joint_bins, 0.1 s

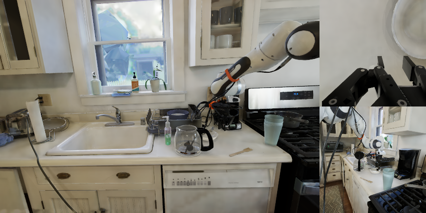R joints 4 34 -16 -96 10 128 70, 668 -111 77, -2 0 -100, 99 11 -2, 36. Camera 49 677 453, 85 -47 -23, -49 -87 -4

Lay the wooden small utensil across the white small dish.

129 120 127 116 128 132 130 105
